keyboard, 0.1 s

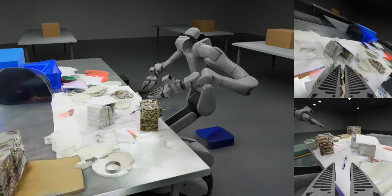R -5 688 2119, -34 29 -90, -94 1 35, 46. L 20 587 1652, -82 43 37, 19 -40 90, 10. Camera 821, 0 34 94, 100 0 0

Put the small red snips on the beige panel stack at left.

R> a1 r4 w14 e1 x1 L> a8 r1 w13 k1 e1 j1
